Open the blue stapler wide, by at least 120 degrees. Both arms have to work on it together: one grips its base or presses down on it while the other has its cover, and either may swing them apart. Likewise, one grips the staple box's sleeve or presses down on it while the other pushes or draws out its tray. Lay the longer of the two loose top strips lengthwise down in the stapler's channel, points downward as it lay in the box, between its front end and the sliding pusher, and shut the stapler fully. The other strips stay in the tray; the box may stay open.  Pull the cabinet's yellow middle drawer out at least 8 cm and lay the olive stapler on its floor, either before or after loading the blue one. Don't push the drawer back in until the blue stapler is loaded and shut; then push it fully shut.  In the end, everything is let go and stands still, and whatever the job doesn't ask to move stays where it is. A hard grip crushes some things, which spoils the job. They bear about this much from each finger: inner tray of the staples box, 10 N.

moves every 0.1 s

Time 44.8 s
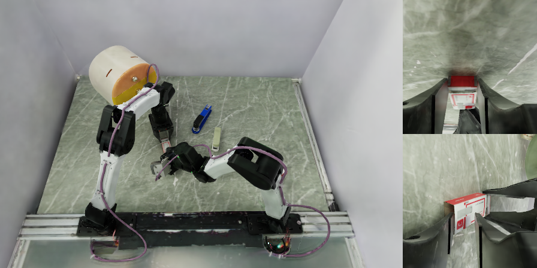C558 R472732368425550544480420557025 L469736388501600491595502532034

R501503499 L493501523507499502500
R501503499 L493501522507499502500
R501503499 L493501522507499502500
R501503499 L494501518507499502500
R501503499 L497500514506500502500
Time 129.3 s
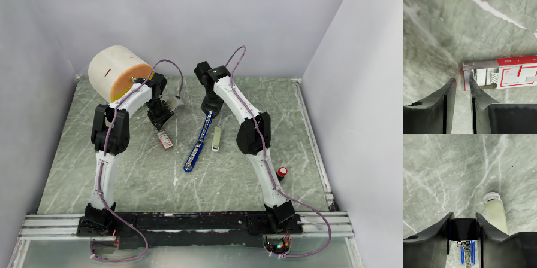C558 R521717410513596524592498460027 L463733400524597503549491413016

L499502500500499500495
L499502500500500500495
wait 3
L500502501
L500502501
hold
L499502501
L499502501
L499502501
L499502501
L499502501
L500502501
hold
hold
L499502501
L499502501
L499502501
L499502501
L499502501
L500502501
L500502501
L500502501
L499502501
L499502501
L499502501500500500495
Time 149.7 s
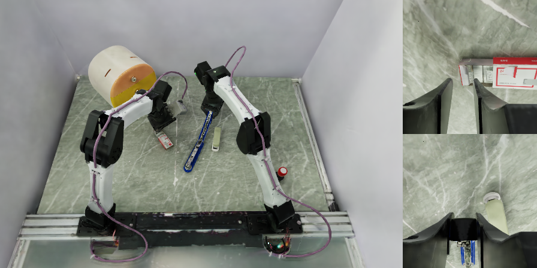C558 R521717410513596524591498460027 L463730398512596526551517415025

L499513497
L499513497497500501500
L499512497
L499513497
L499511498
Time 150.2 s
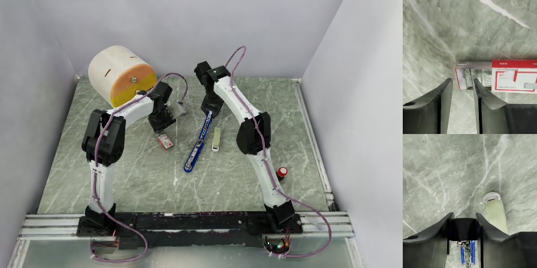C558 R521717410513596524591498460027 L463732398511596524550515415025

L499509498
L499509498
L499509498
L499509497
L499509497
L499508497
L498508496
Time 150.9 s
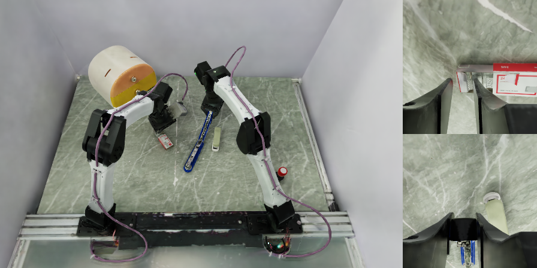C558 R521717410513596524591498460027 L463733399512596525550516415025

L498506495
L498505495
L499504495
L498504496
L498504496
L498504496
L498504496
L498504496
L498504496
L498504496
L499504496
L499504496498500501495
L499504496498500501495
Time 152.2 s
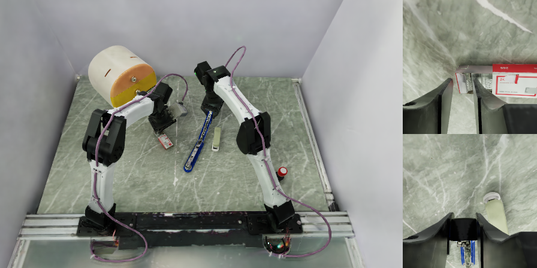C558 R521717410513596524591498460027 L463734398512596524551515415022

L498504496498500501494
L497504498498500502494
L497503498499500502495
L497503498
L497503498
L496503498
L496503498
L497503498
L497503498
L497503498
L497503498
L497503498
L497503498
L497503498
L497503498
L497503498
L497503498
L498503498
L498503498
L498503498499500501495
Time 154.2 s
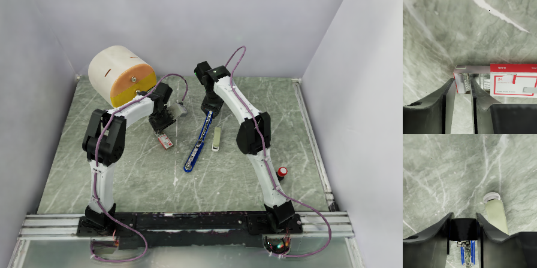C558 R521717410513596524591498460027 L464734398513596524551514415017

L498502499499500501507
L498502500
L499501500500500500500
L499501500499500499500
hold
L500501499497501498500
L500501499496501498500
L500501499495500497500
L500501499494500497500
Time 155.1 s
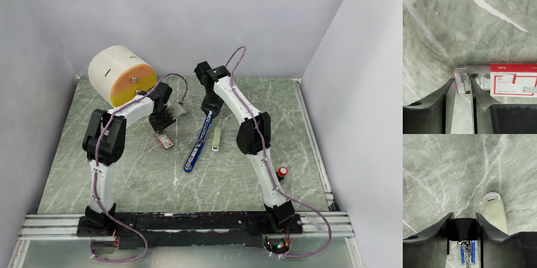C558 R521717410513596524591498460027 L464734398513596523551514415017

L500501499493501496500
L500500499493501496500
L500500499493501496500
L500500499493501496500
L501500499493501496500
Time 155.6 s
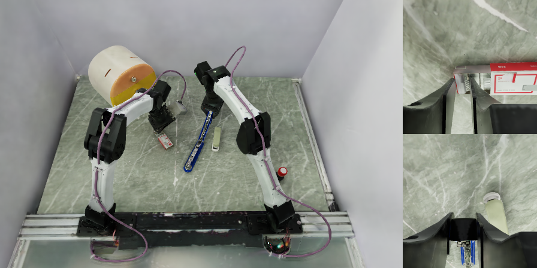C558 R521717410513596524591498460027 L463734398516597518552507415017

L501500499493501496500
L501499499494502496500
L501499499495502496500
L501499499496502497500
L501499499497502498500
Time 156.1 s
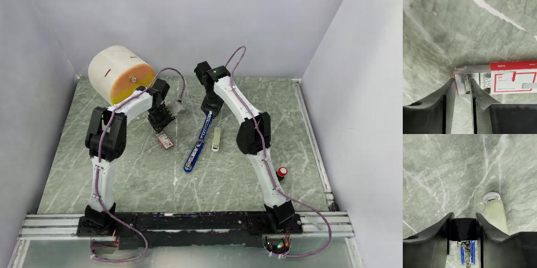C558 R521717410513596524591498460027 L463734398518597514552503415017

L501499500498502498500
L501499500498502498500
L501499500498502498500
hold
hold
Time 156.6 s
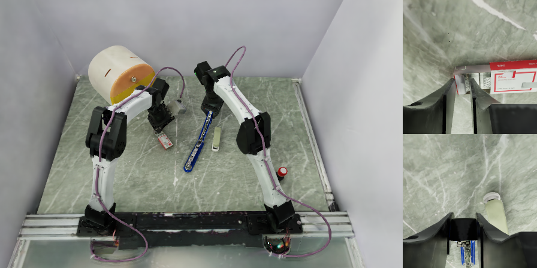C558 R521717410513596524591498460027 L463734398519597513551501414017

hold
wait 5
L501498500
L501496500
L501495501
L501495501
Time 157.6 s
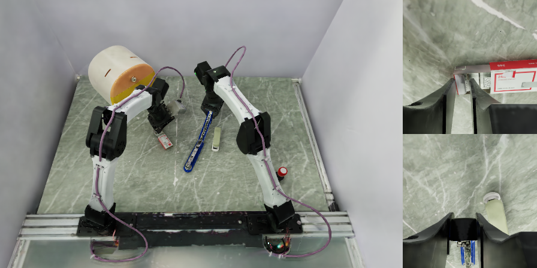C558 R521717410513596524591498460027 L463734398520597512550500414017

L501495500499499499500
L501495501
L501495500498499498500
L501495500498499497500
L501495500497499497500
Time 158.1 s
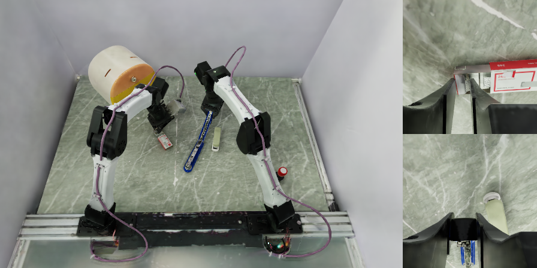C558 R521717410513596524591498460027 L463734398520597510551498414016

L501495501497500497500
L501495501496500497500
L501494501497500497500
L501494501497500497500
L501494501497500497500
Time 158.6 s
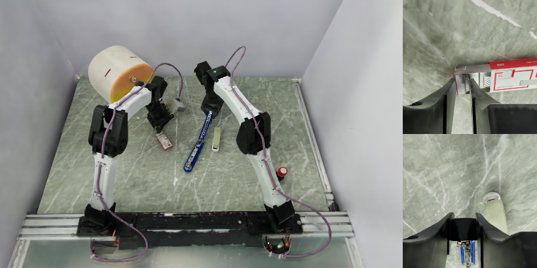C558 R521717410513596524591498460027 L463734398523597504551491415016

L501494501498500497500
L501494501498500497500
L501494501
L501494502
L501494502
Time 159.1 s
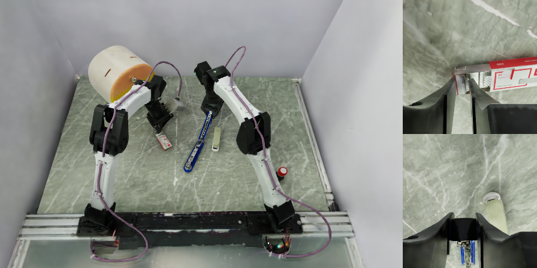C558 R521717410513596524591498460027 L463734397525597501551487415016

L501494502
L501494503
L502494504
L502494506503500499500
L502495506503500499500
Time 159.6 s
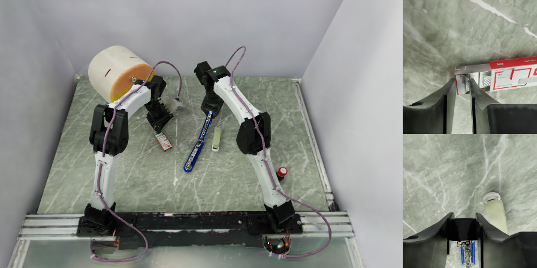C558 R521717410513596524591498460027 L463734397525597499551486415016

L501495505503500499500
L501497504
L501497503
L501497502
L501497502
L500497502
L500497502
L500497501
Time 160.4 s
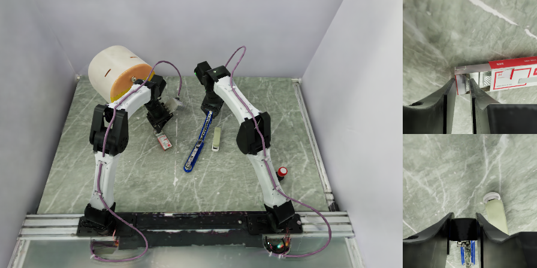C558 R521717410513596524591498460027 L464733397526597500551487415016

L500497501
L500497500
L500497500
L500498500
L500498500
L500498500
L500498500
L500498500
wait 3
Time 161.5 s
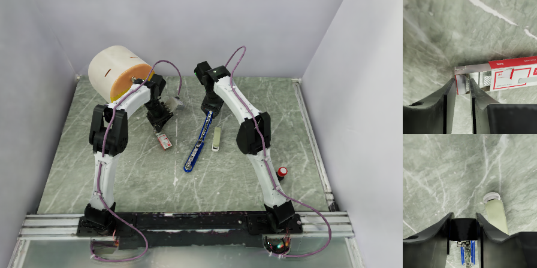C558 R521717410513596524591498460027 L464733398526597501551487415016

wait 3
L500500499498500500500
L500500499497500499500
L500499499496500498500
L500500500496500498500
L500503499494500498500
L500507497493501498500
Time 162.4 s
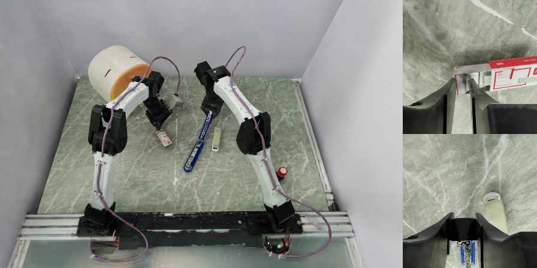C558 R521717410513596524591498460027 L464729399529596502551486415016

L500510496492501499500
L499515494490501499500
L499517493490500499500
L500516493490500499500
L500515493491500499500
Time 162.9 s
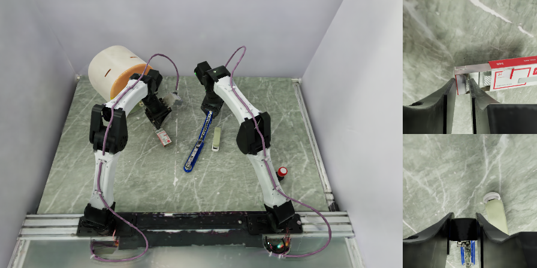C558 R521717410513596524591498460027 L463729399532595498550481415016

L501514495492500500500
L500514494493501500500
L500515494493501501500
L499514494494500501500
L500508496496500501500
